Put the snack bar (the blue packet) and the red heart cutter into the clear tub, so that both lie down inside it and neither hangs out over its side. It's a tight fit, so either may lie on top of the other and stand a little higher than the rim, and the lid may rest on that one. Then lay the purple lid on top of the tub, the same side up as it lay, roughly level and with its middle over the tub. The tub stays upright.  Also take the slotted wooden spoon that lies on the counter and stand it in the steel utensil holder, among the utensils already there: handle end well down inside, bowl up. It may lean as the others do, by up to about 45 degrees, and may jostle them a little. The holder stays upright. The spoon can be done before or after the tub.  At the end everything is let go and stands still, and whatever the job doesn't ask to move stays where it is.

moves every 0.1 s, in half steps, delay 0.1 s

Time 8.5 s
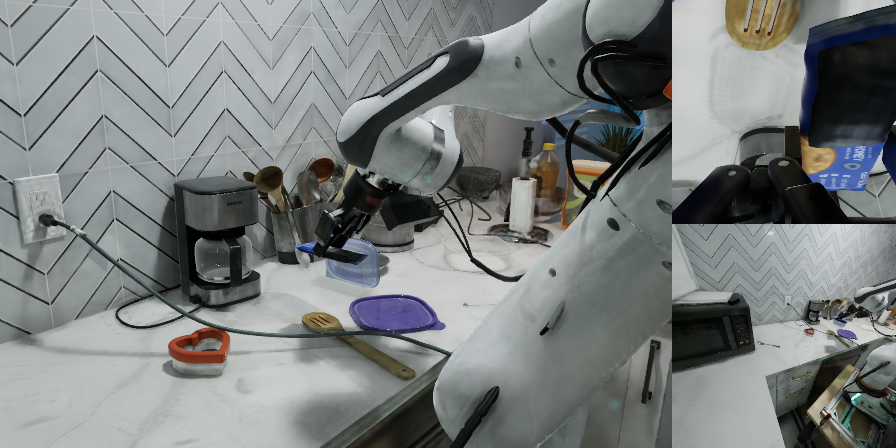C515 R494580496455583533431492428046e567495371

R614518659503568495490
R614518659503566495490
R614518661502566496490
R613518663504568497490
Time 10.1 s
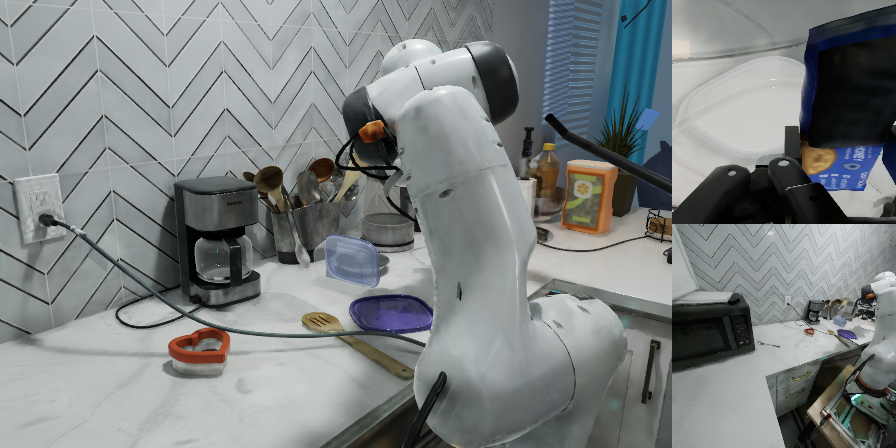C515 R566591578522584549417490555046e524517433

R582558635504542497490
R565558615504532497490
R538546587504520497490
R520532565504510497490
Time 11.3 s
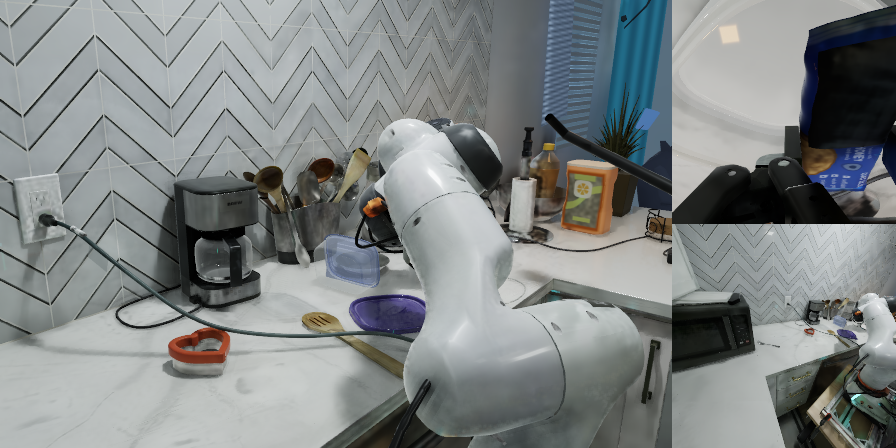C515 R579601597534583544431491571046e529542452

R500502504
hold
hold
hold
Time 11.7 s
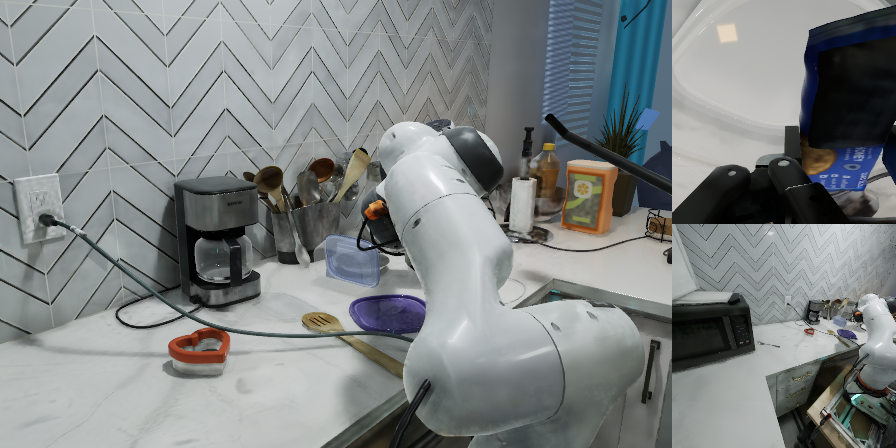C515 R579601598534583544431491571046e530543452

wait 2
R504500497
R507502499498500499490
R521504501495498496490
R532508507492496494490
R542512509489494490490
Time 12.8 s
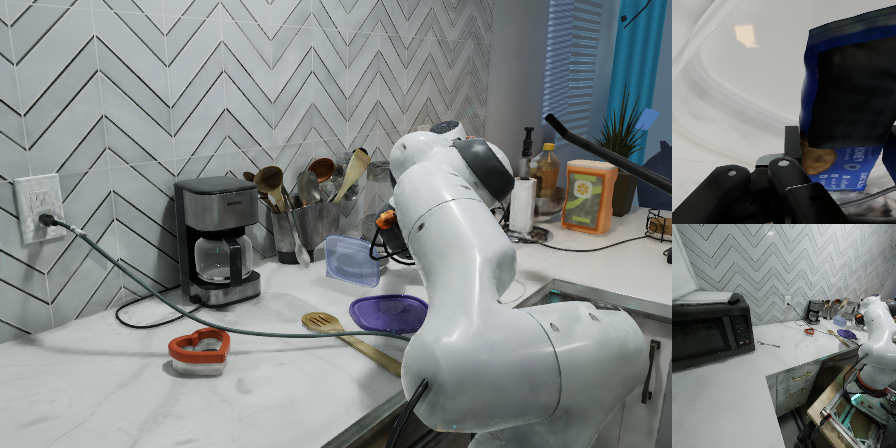C515 R587606599536585539430497571046e535549455

R511568510497494492490
R505558509499496493490
R502546510501496494490
R502528510503496495490
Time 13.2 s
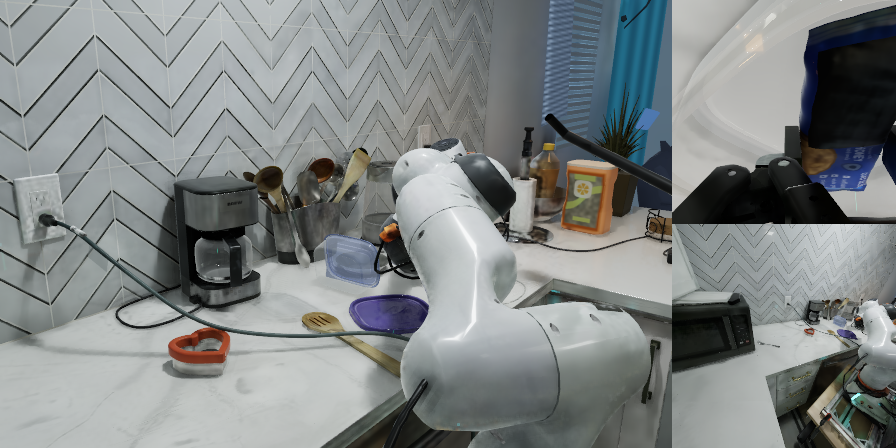C515 R588616598537585537429501570046e537555457

R502516510504496495490
R504506511504498495490
R503500508
R504498506
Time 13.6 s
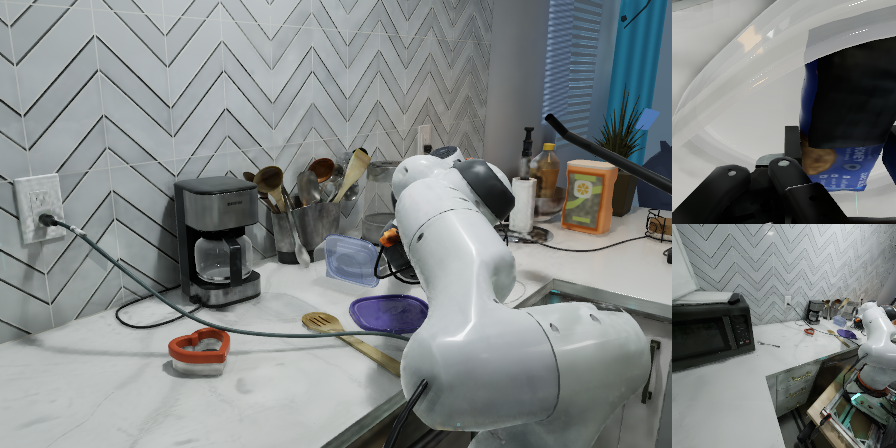C515 R588619599538585537429501570046e537556457

R504498506
R504498506
R504498506
R504498506
R503498504
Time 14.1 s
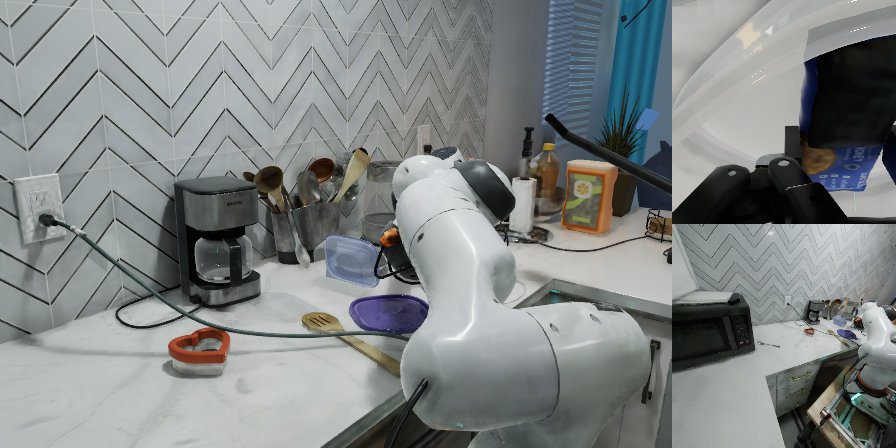C515 R588619599538584538428501569046e537556457

R502498501503500499514
R500498500500500500512
R499500497500500500512
R499500497499500502507
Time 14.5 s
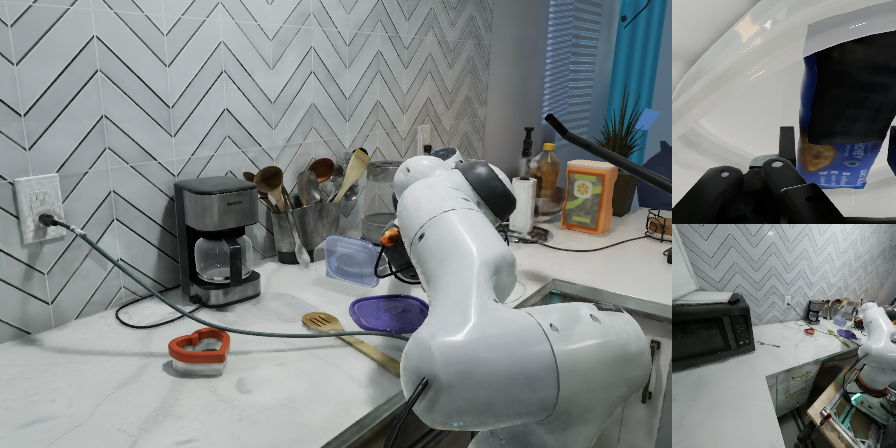C515 R589618600539583539428501569058e537556457

hold
hold
hold
hold
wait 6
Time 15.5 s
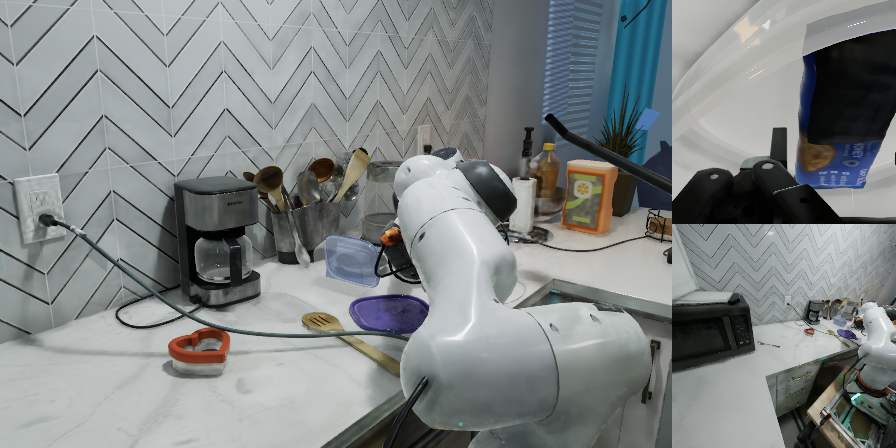C515 R589618600539583539428500569058e537556457

R500502496
R500502496
R500498496
R500492496
R498474495
R495458491
R482432478498498499482
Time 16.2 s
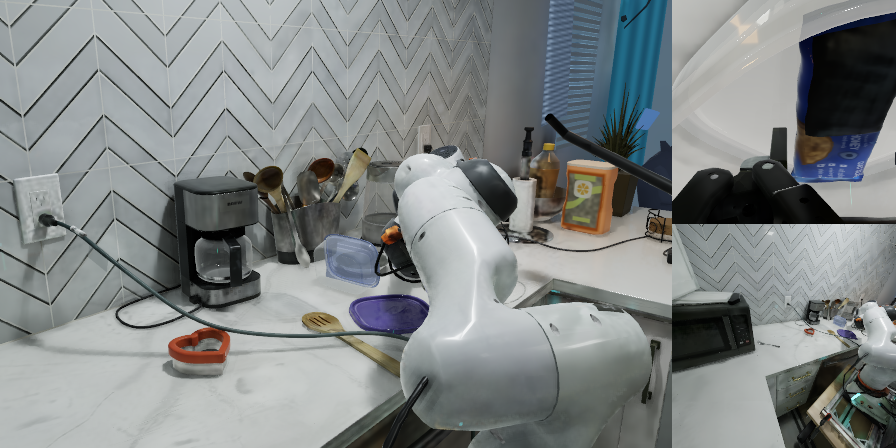C515 R588616600538583540428499569058e537554457

R471416464496496498482
R443406435494490499485
R421404411494488499494
R400410385493484501500
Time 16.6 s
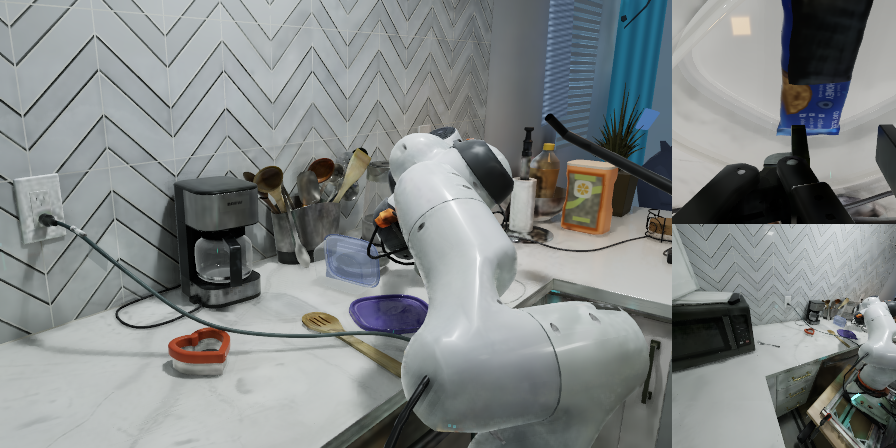C515 R582602597537583542425499567039e531543452

R387420366493480501500
R379436353493476501500
R378450346492474503500
R377464345494472504500
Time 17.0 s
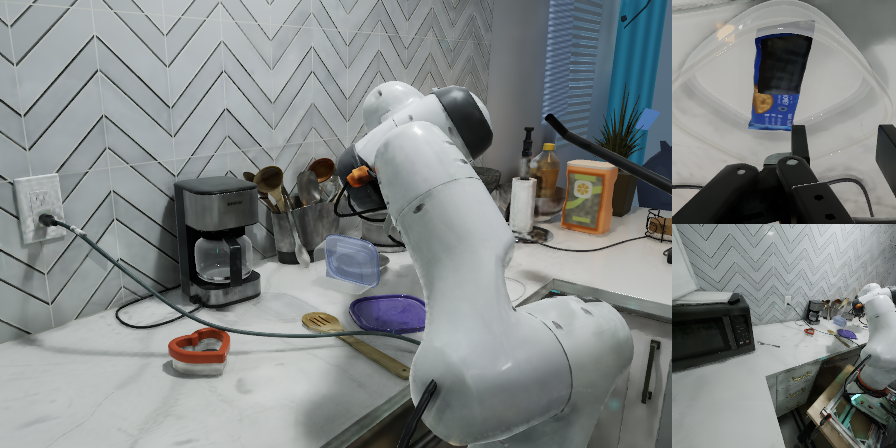C515 R562590582532584543419501558039e520523437

R376472347496470505500
R376482352496470505500
R374490355497468505500
R377496359499470506500
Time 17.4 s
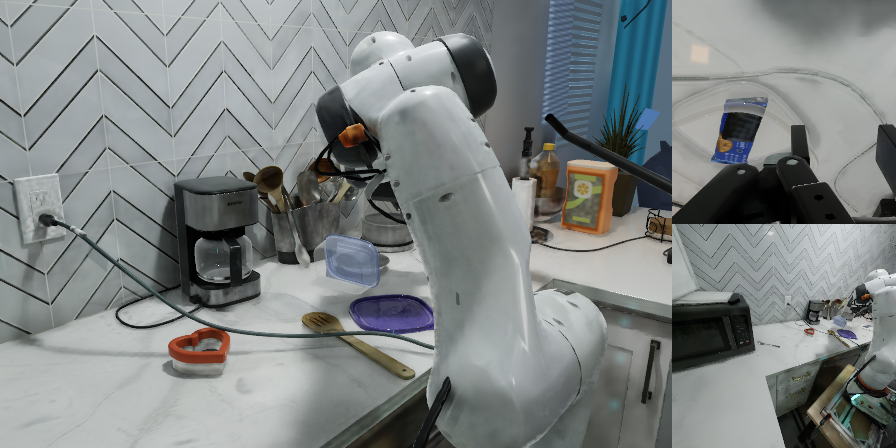C515 R540586563525586544410504543039e517507418

R377498363499472506500
R379500364500474509500
R380500367499476511500
R382500368500478513500
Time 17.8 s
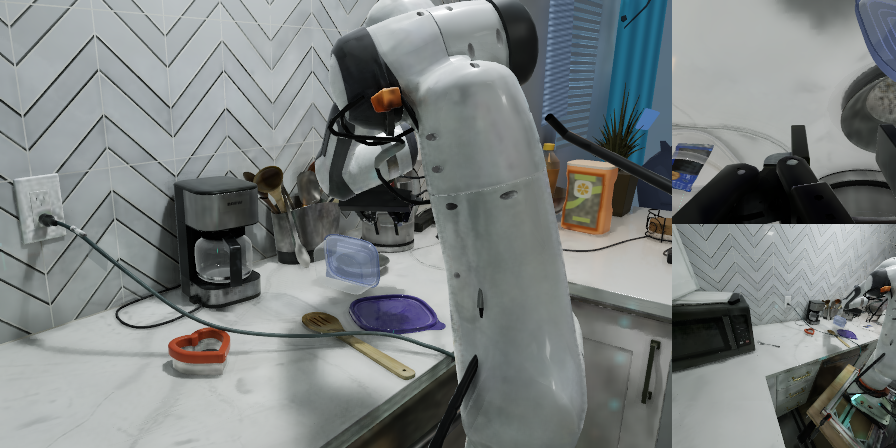C515 R518587544521586546404508528039e525498403

R383502369497480516500
R387500366496482518500
R390496368494484517500
R394492369496488513500
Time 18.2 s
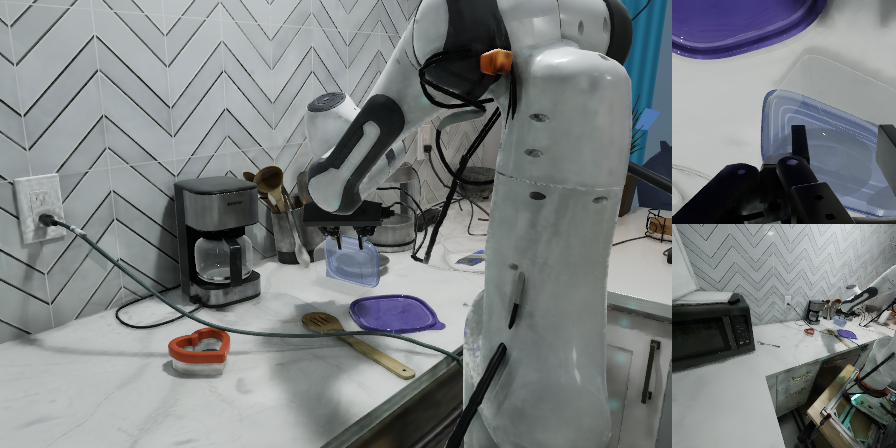C515 R497589523511588547401505515039e544493395

R399492372496490509500
R407496375497494507500
R412500378497496505500
R417504378498500504500
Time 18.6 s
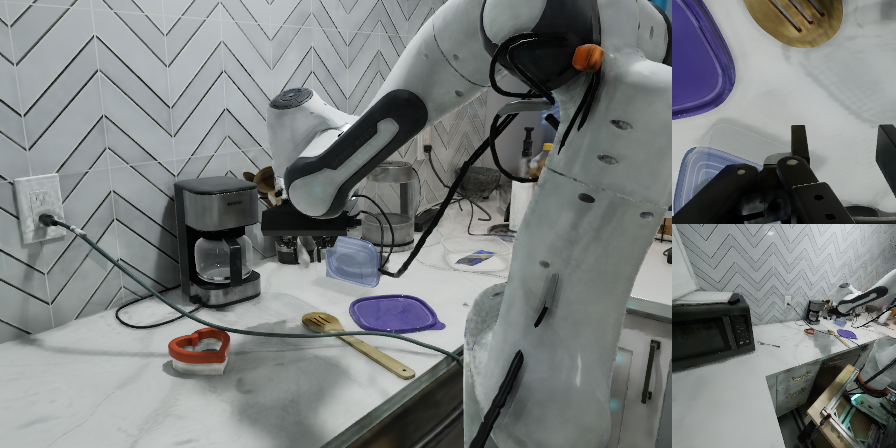C515 R476588501504589545400502504039e554493391

R418508379496502503500
R419516381497502501500
R417524382496502500500
R422544394495504502500
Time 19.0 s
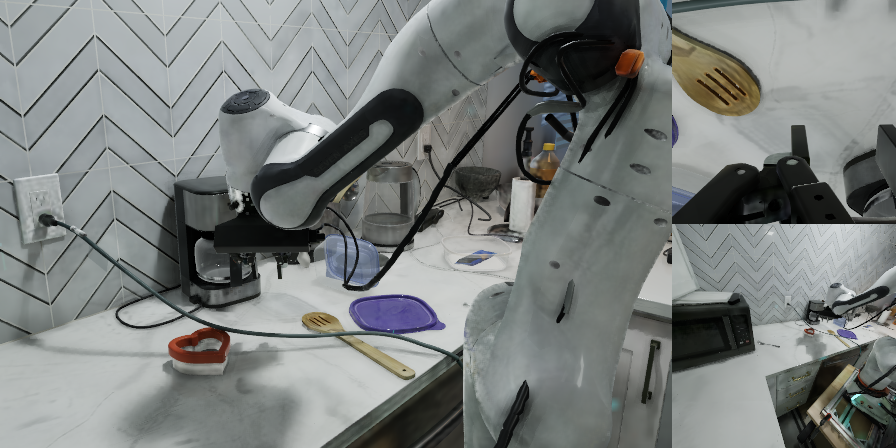C515 R460589480501589546400502499039e555493389

R427560403495506502500
R443572428493510501500
R454578452493512501500
R468568478495512502500
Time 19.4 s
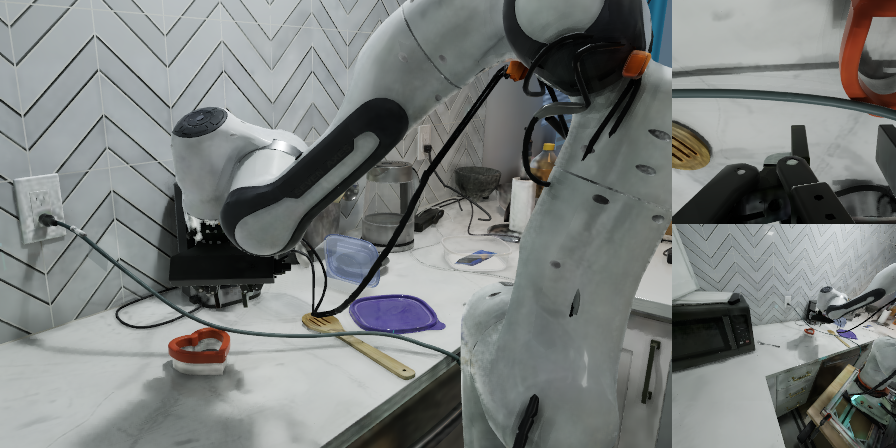C515 R449596463500589545400502496039e551492388

R480556499495512502500
R490536511496512505500
R495522515496512505500
R498514517496512505500
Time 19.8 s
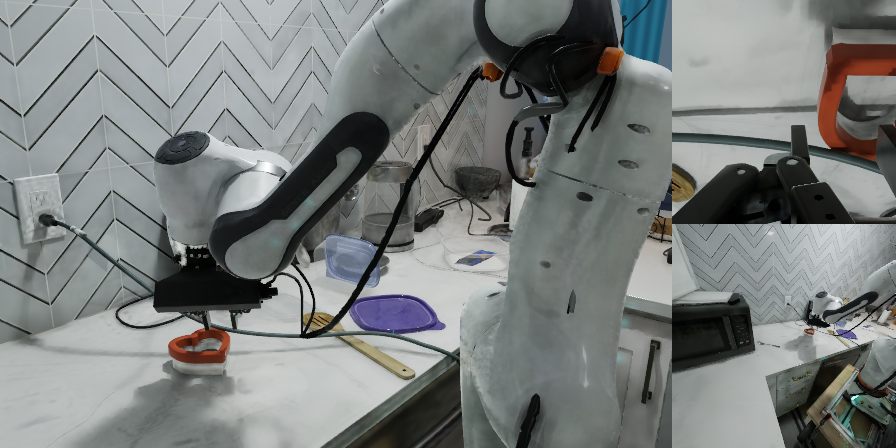C515 R447602461501590545400503496039e545492388

R498512517496512505500
R498512517496512505500
R498512517496512505500
R499510520496510503500
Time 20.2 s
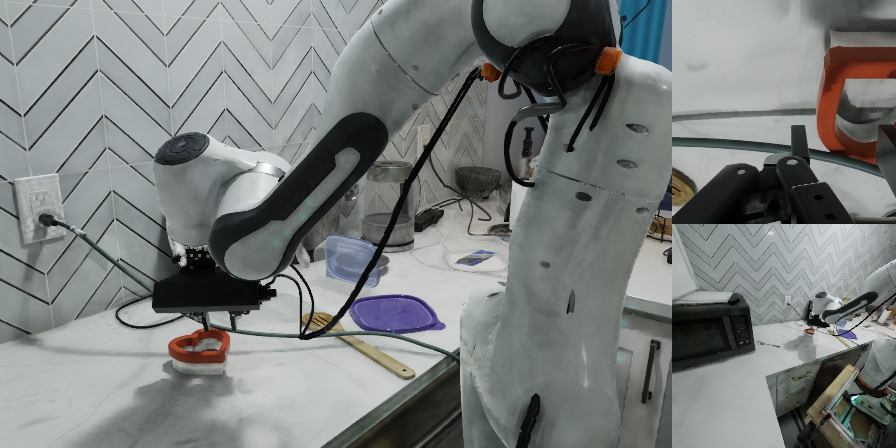C515 R447602461501590544400502498039e545492388

R498508519499506502500
R498502514
R496500509
R496498503
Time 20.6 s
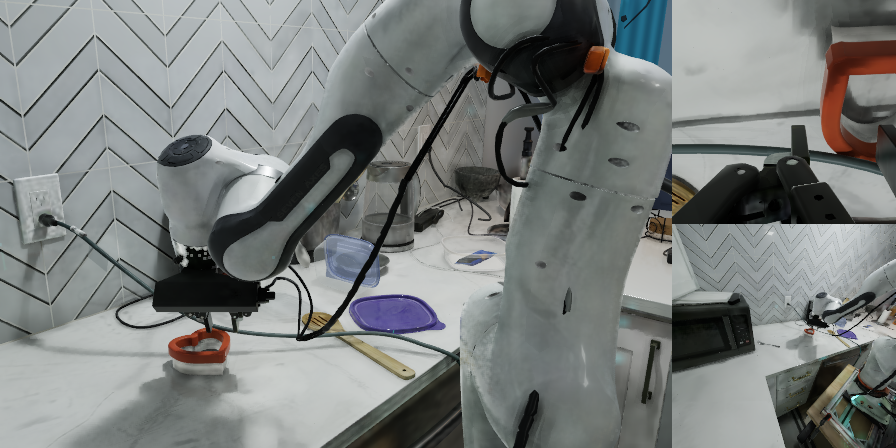C515 R447604463501590543400501501039e543492389

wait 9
R502504496
R501510498
R501526498500502500500
R502540501
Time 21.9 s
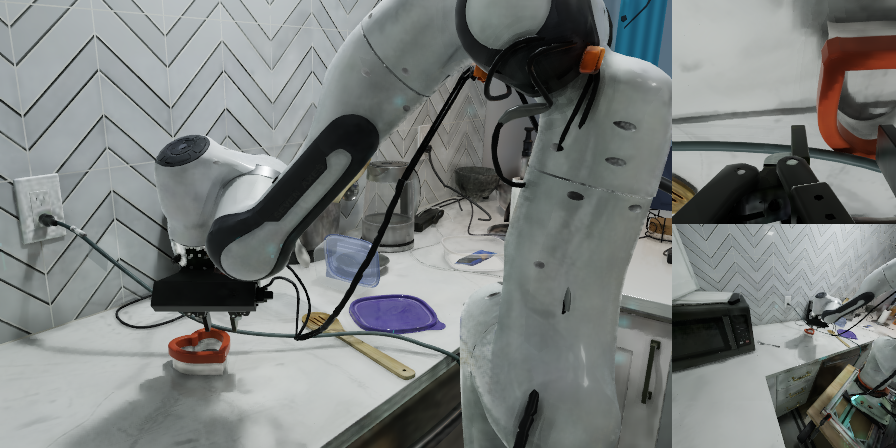C515 R446604463501590543400501501039e541492389

R501552507
R505556513
R506554520
R508548526
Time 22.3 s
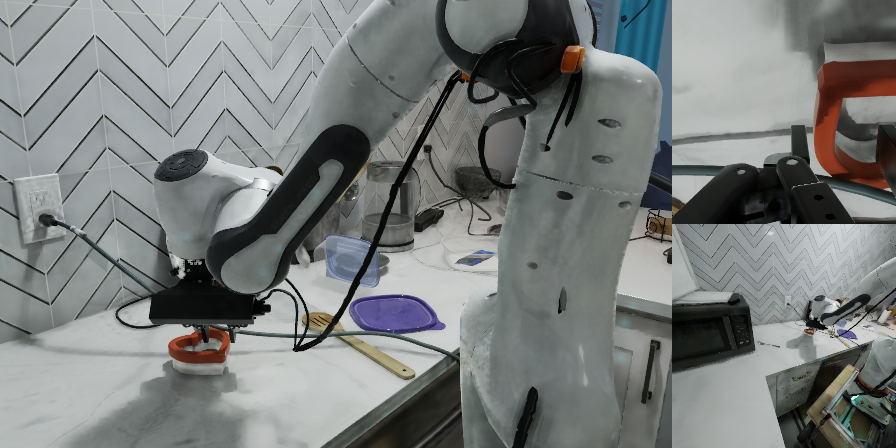C515 R446610463501591542400501501039e537492389

R508538524
R508528520
R506516514
R506508512
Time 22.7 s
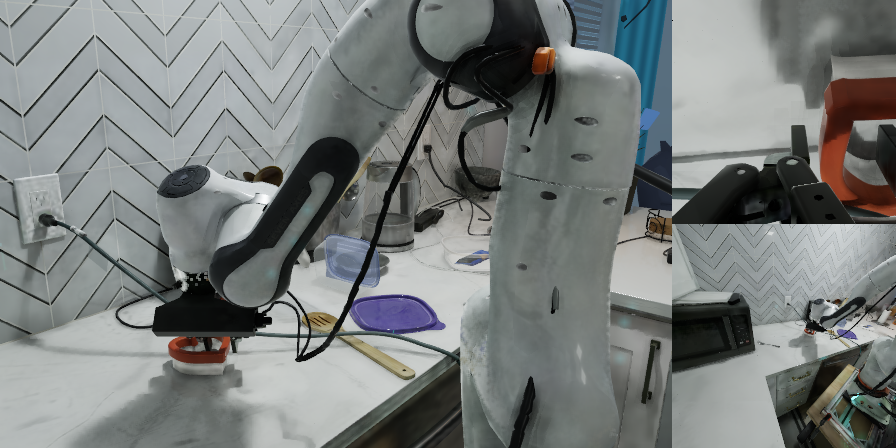C515 R446614465502591542400501502039e533492389

R506504512502502501460
R506504512502502501460
R506504512502502501463
R506504512502500501472
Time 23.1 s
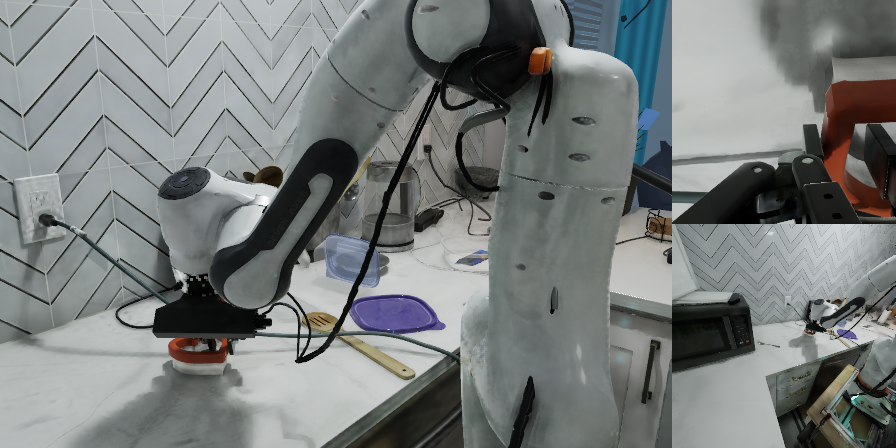C515 R446615465502591542400501502018e533493390

R505504509503500499481
R502502505503500499490
R502502501501500498491
R502502501501500498491
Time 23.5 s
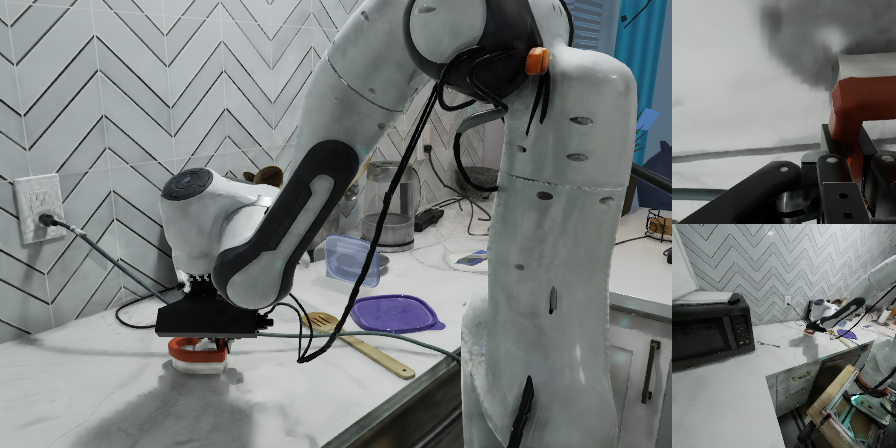C515 R447615466502590543400500503008e532493390

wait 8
R502502496
R503500493
R509498477
R515496460
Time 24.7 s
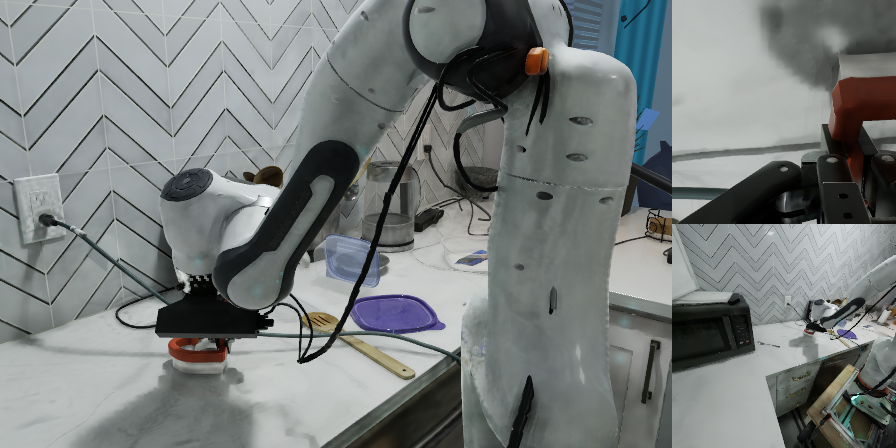C515 R447615466502590543400501502008e533492389

R523486442
R529478425
R540452435
R548426452
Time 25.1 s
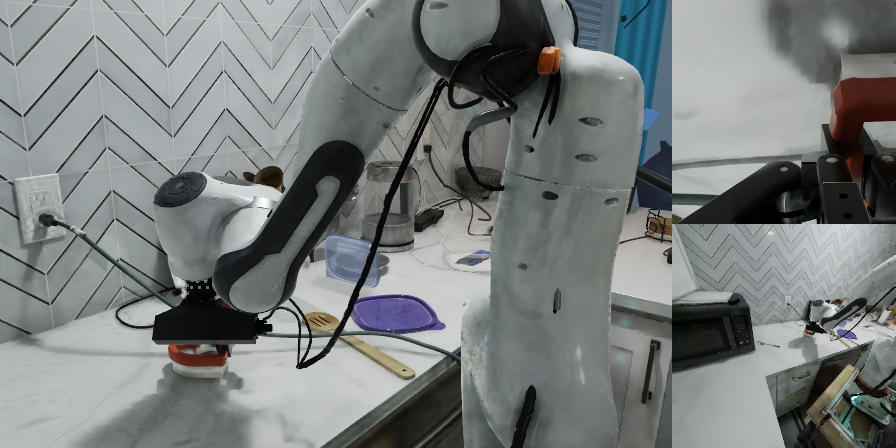C515 R449614461505590544400503503008e537492389

R561392489497502507491
R572370517497502507491
R590360543495502506491
R602358556495504506491
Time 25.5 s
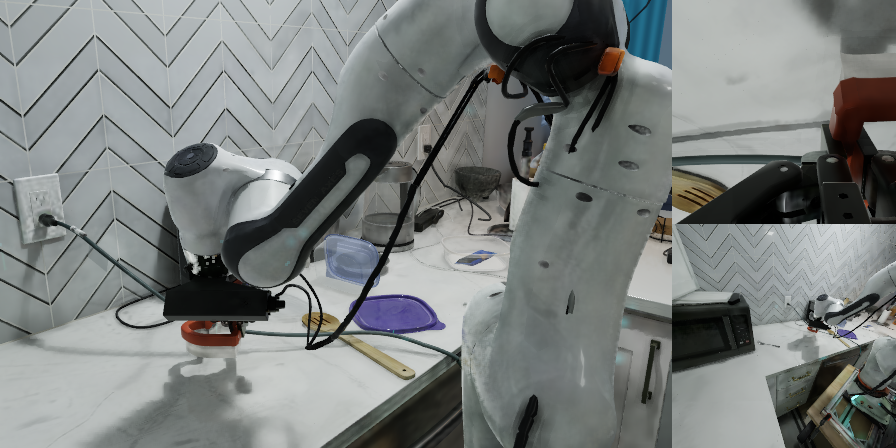C515 R457600464506589545400503508008e551492387

R610366566493504505491
R613376570493504505491
R618396574493504505491
R618410577491506505491
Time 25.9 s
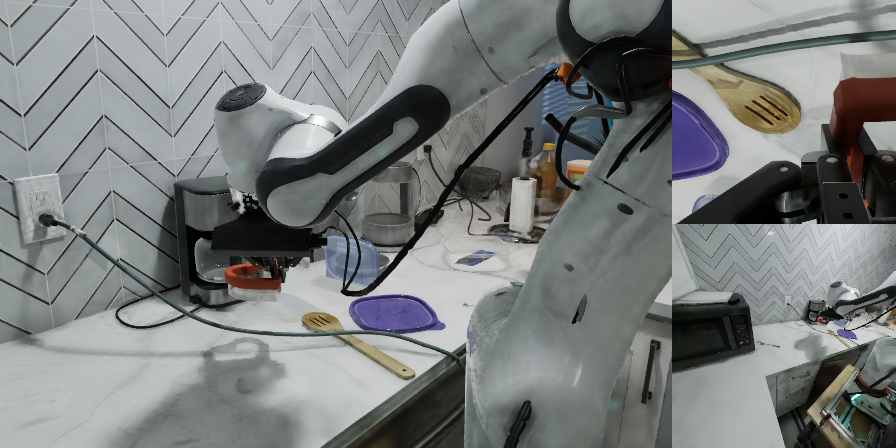C515 R475582478508589546401502513008e566495384

R623432581491506505491
R626448585493506505491
R628470588494506504491
R631484592494506504491
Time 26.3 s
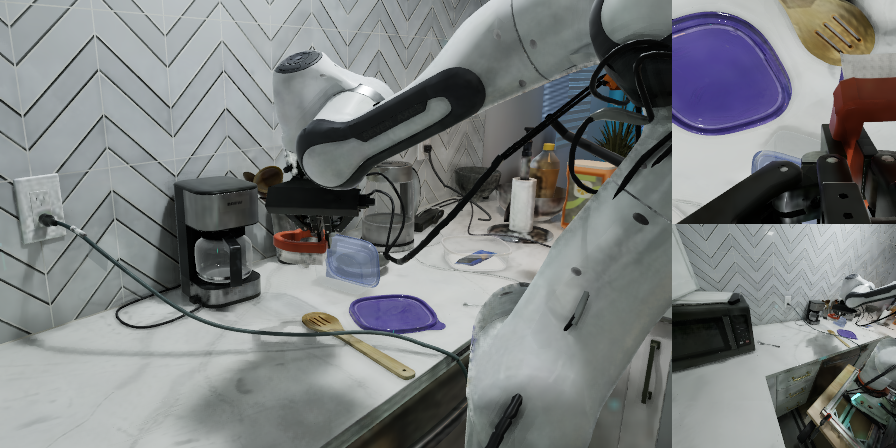C515 R495575493511589543402502521008e573497381

R629498597496506503491
R625504604498506504491
R624512612499506502491
R621514618499506502491
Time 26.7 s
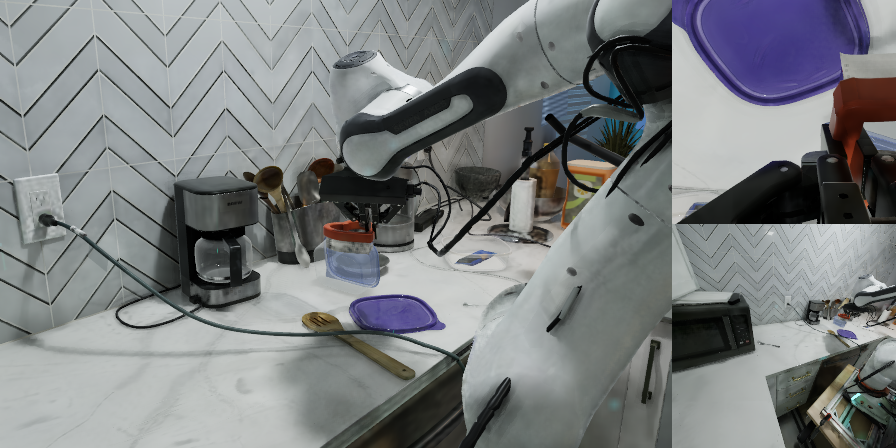C515 R517576508513590541404501528008e573497382

R618514623500506500491
R615514626500506500491
R607514629499506502491
R599514632500508500491
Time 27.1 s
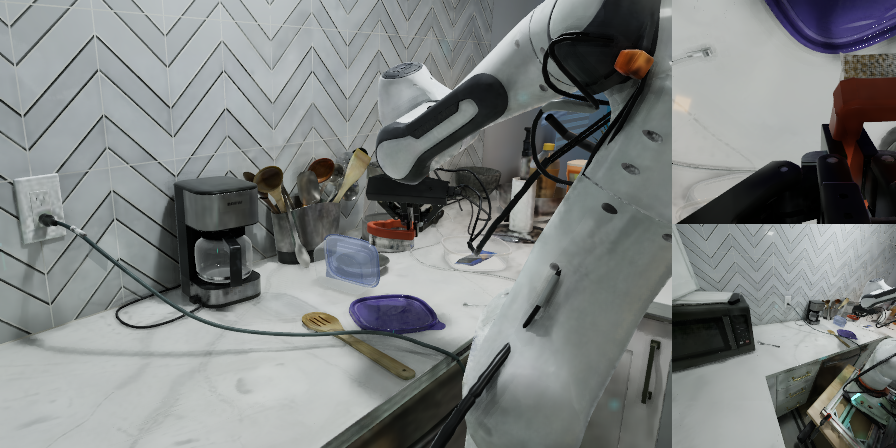C515 R538581525514591540406500533008e567496388

R564502602
R548494585
R539486576504502495491
R561494594503504499491e519528576
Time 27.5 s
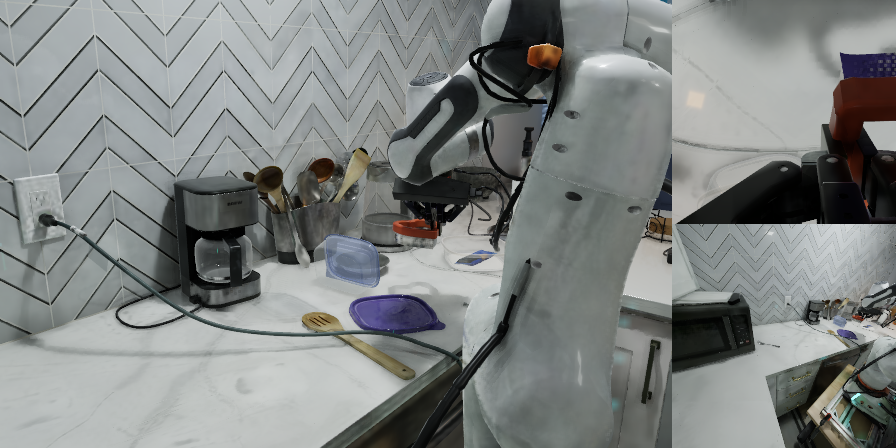C515 R550583538517590539407502538008e559496398

R583502613502506501491e580554596
R601520628497506505491
R603552636492508512491
R602574644490508517491
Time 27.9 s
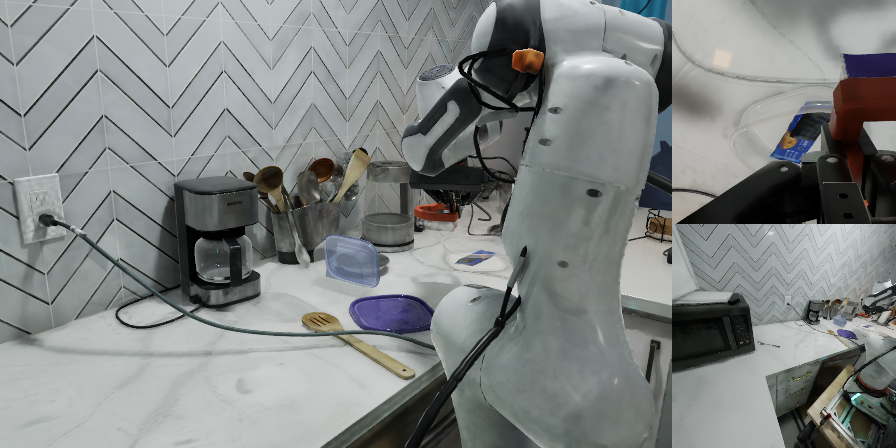C515 R566577554526587542410506543008e562501409

R596584650491506518491
R593586653492506516491
R585590647492506512491
R579594640491504509491
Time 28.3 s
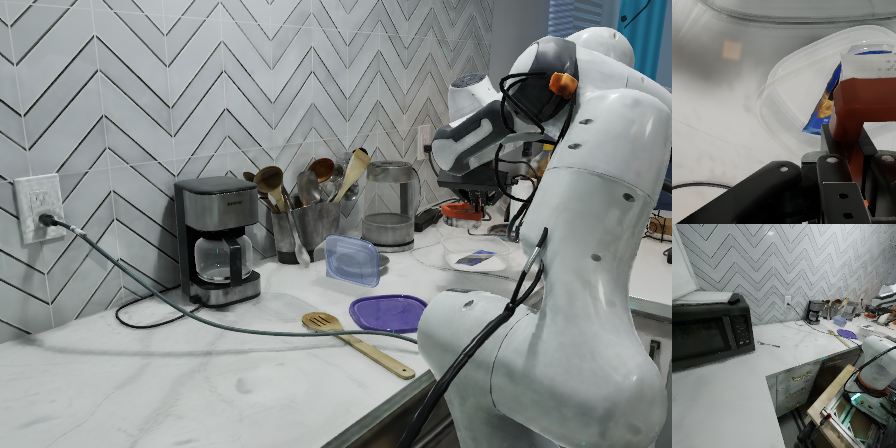C515 R584583573524588540413502549008e574516426

R563596619492500507491
R547598600492498507491
R528586571493496505491
R514572549492496503491
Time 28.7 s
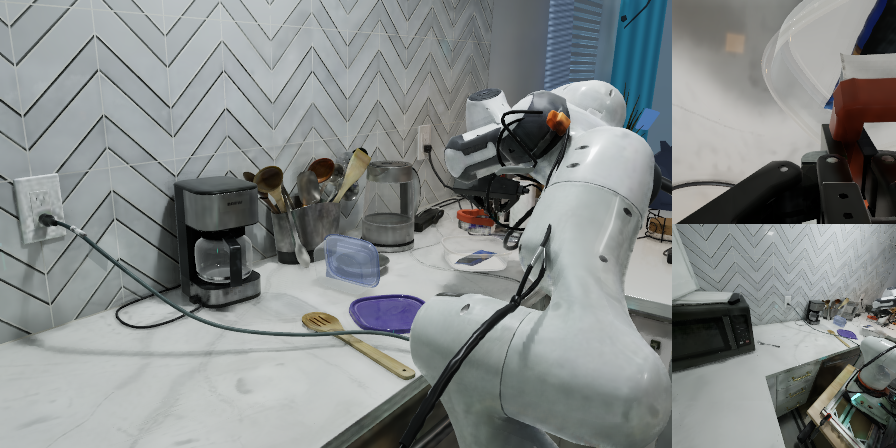C515 R595592587524589539414500552008e576531439

R499554530492496503491
R491542518493494501491
R486536511493494501491
R486536506491492500491
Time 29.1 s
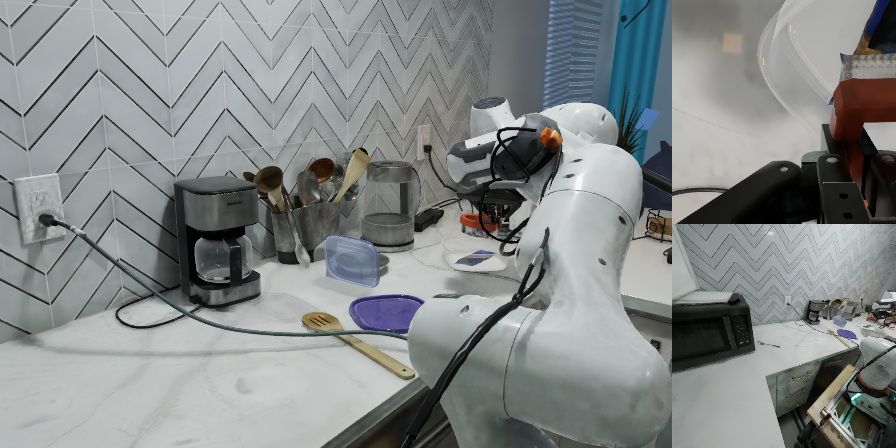C515 R596594590523589539415499553008e575538444

R485538504491492500491
R485540504491492500491
R485536504495494502491
R489526504
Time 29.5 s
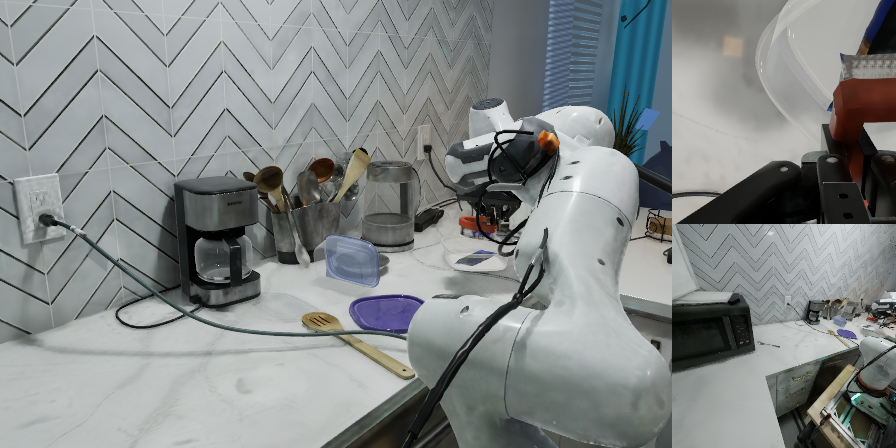C515 R595598590523590537414501551008e575540445

R496512500
hold
R501492498
R499492497
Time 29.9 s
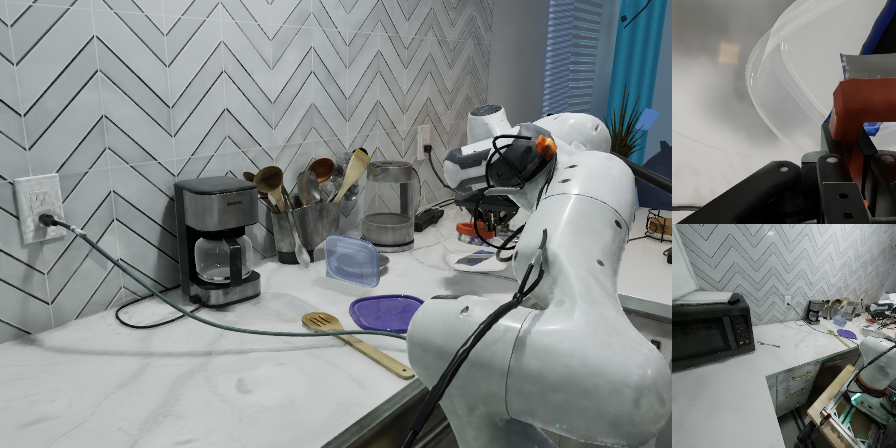C515 R595600591522590537413501550008e574541446

R497496496
R495498497
R495498497
R495498496
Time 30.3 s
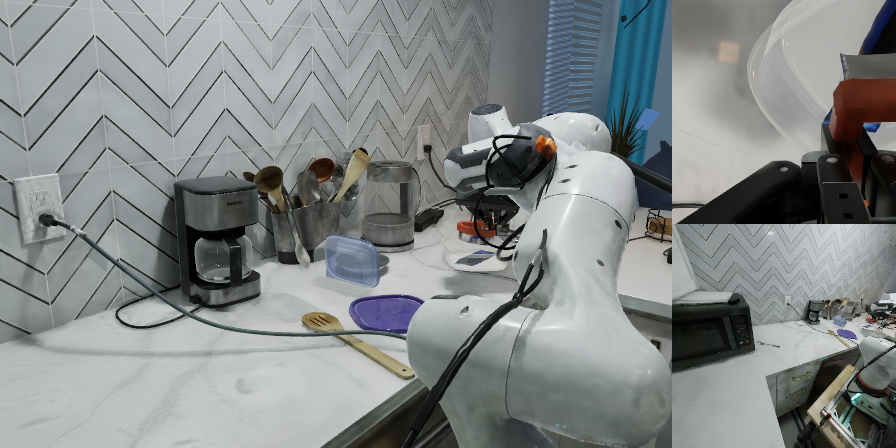C515 R595599591522590537413501550008e574541446

R497498496
R497498496
R499498497
hold
hold
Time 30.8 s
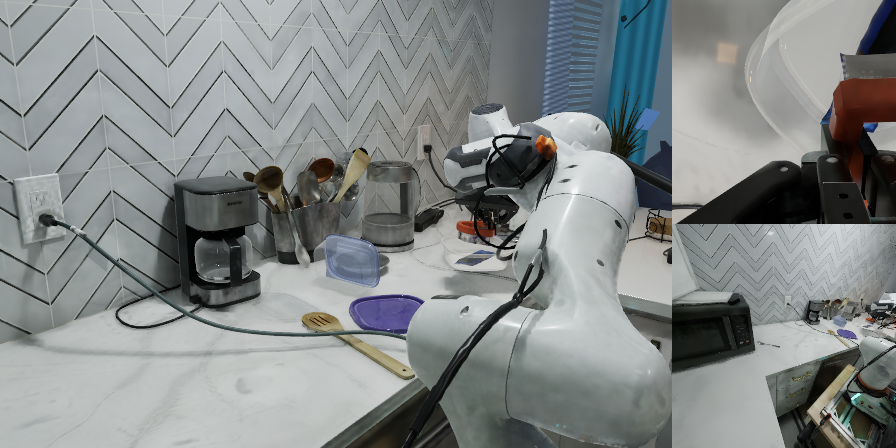C515 R595599591521590537413500550008e574541446

hold
hold
hold
hold
hold
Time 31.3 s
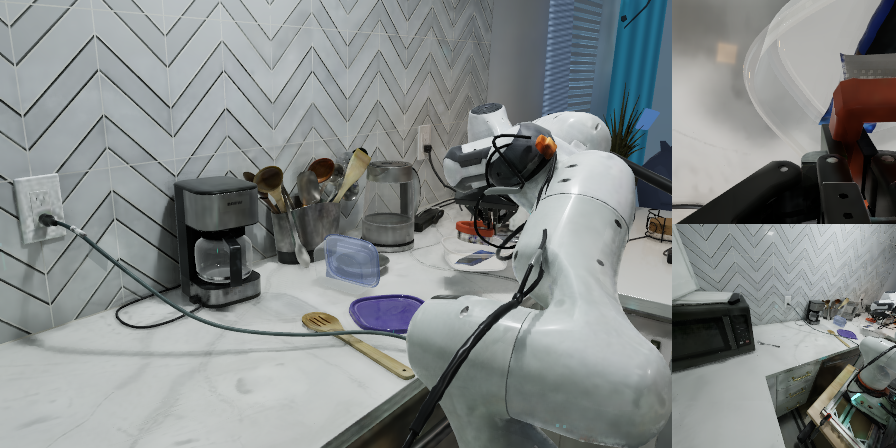C515 R594599591521591537413500550008e574541446

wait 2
R503504499
R502508501
R499520502
R498530504
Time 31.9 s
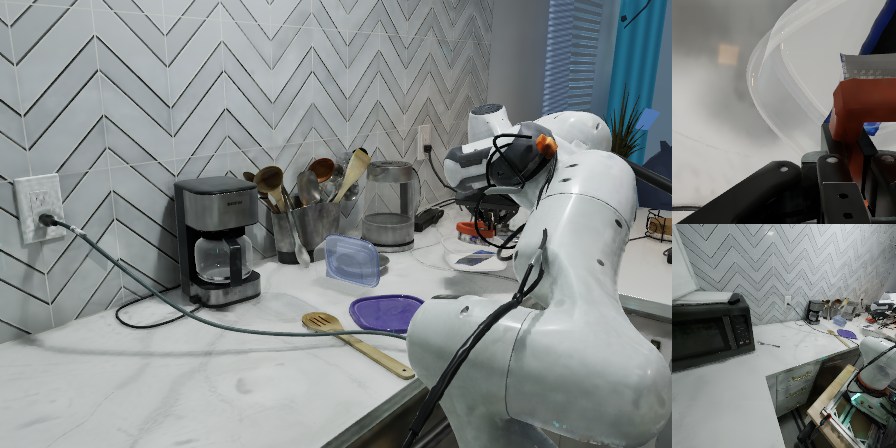C515 R595600590522591536413501550008e574541445

R499538506
R498544508
R500546509
R499546511
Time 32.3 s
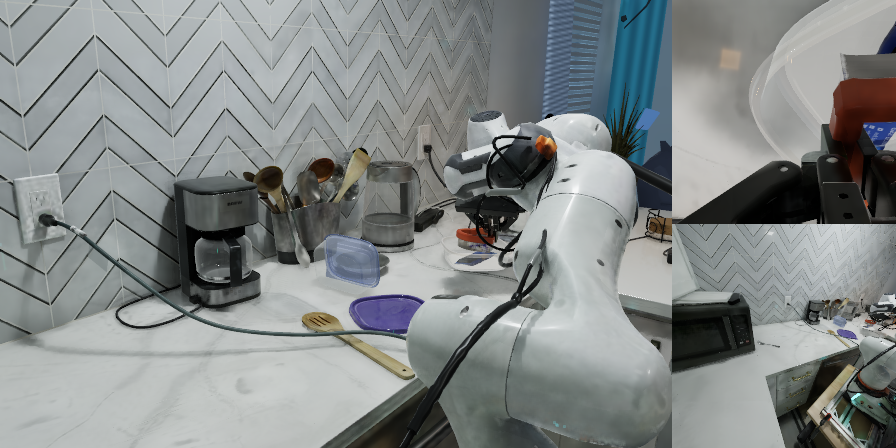C515 R595605589522591535413502549008e575541445

R498538513
R498530514
R498520514
R498512514
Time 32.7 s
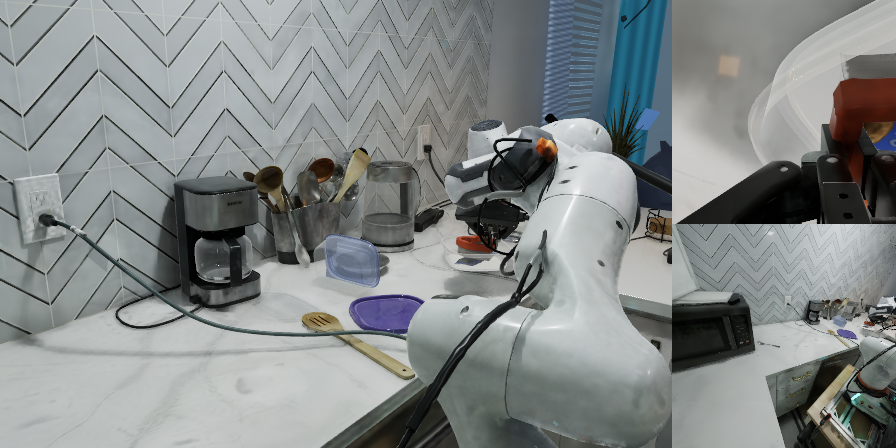C515 R595609589521591535413502548008e576542446

R499510515
R499508515
R499508515
R500508513
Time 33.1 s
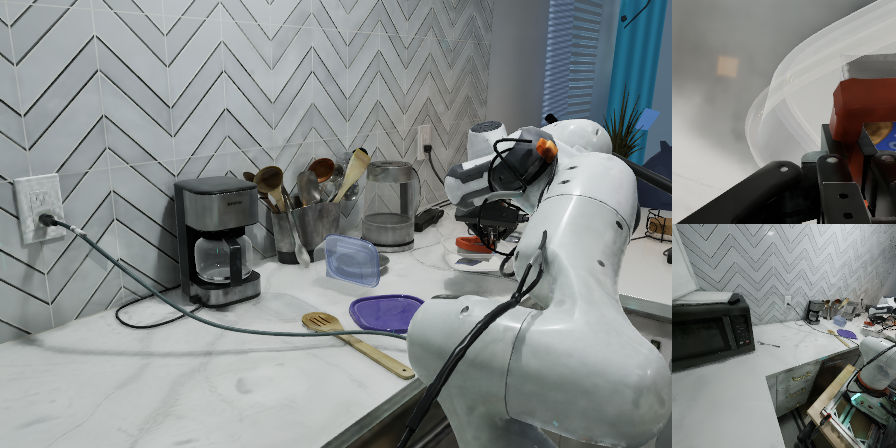C515 R594609589521591536413501549008e576543446

R501506512
R500502509
R499500506500500500518
R497500505500500500518
